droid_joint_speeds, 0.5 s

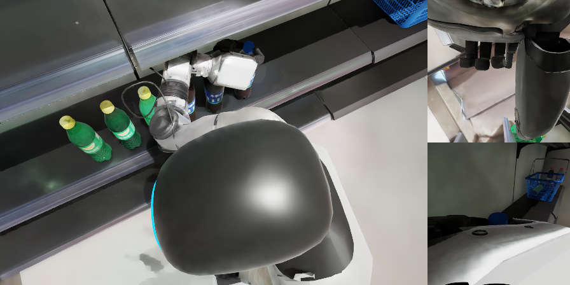R joints -89 -34 -104 3 -45 28 -85, -53 -462 237, -61 -77 -17, -79 62 0, 28, tips -44 81 193, -45 124 200, -40 77 130, -64 82 125, -80 90 121. L joints -8 25 -13 9 0 -22 46, 310 195 156, 84 -52 -15, 54 81 24, 104, tips 6 43 197, 11 170 209, 21 89 128, 40 92 130, 61 100 128. Camera 114 28 785, -6 -38 -92, -99 14 0

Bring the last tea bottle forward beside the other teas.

[-0.09, -0.03, -0.08, 0.01, -0.12, -0.09, 0.07, 0.48, -0.003, -0.017, 0.006, -0.003, 0.021, 0.007, 0.000, 0.000, 0.000, 0.000, 0.000, 0.000, 0.000, 0.000, 0.000, 0.00, 0.00, 0.00, 0.00, 0.00, 0.00, 0.00, 0.00, 0.000, 0.000, 0.000, 0.000, 0.000, 0.000, 0.000, 0.000, 0.000, 0.000, 0.000, 0.000, 0.000, 0.000, 0.000]
